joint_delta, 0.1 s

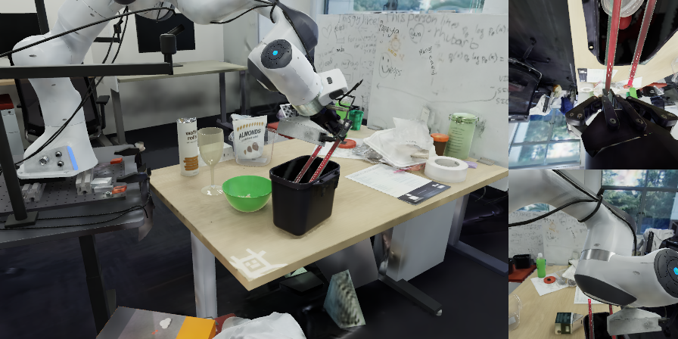R joints -20 47 -24 -81 79 123 -109, 713 -379 245, 67 32 -68, -42 91 2, 11. Camera 189 -1250 561, 29 88 -39, 95 -31 0

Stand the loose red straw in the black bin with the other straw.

R460491536445571499394499
